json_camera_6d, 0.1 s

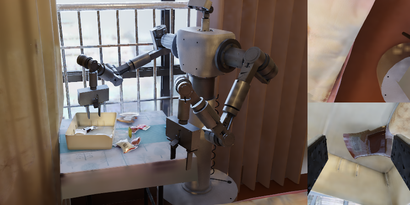R -338 70 1966, -7 85 53, -90 18 -40, 54. L 112 244 1443, -3 94 34, -57 -30 77, 94. Camera 860, 0 -94 -34
{"right": {"position": [-0.338, 0.070, 1.966], "rotation": [0.437, 0.502, -0.746, -0.897, 0.179, -0.405], "gripper": 0.054}, "left": {"position": [0.112, 0.244, 1.443], "rotation": [-0.821, 0.173, -0.544, -0.570, -0.296, 0.766], "gripper": 0.094}}

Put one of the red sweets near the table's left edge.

{"right": {"position": [-0.317, 0.078, 1.947], "rotation": [0.370, 0.490, -0.789, -0.926, 0.125, -0.357], "gripper": 0.055}, "left": {"position": [0.112, 0.244, 1.443], "rotation": [-0.822, 0.173, -0.543, -0.569, -0.297, 0.767], "gripper": 0.094}}
